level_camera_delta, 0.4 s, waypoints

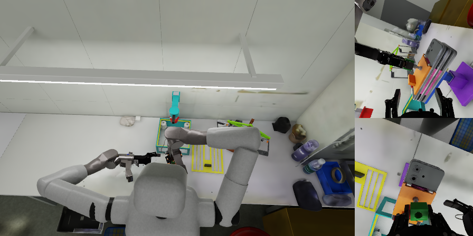R -6 1026 415, 0 100 -2, -95 0 -30, 35. L -96 1053 430, 100 8 0, -8 91 -40, 70. Camera 1235, 1 82 57, 100 -1 0

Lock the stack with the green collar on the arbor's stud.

R500500500500500500465 L483542517544530485501
